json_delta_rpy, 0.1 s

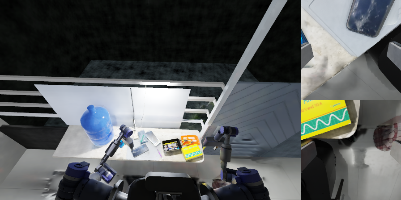R 414 -475 216, -1 0 -100, 1 -100 0, 90. L 447 275 123, -7 -6 -100, -64 -76 9, 90. Camera -116 64 1354, 70 1 -71, 3 -100 1

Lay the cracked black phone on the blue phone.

{"left": {"position": {"x": 4.2, "y": -21.3, "z": -10.6}, "rotation": {"roll": -0.5, "pitch": 0.7, "yaw": -4.5}}}
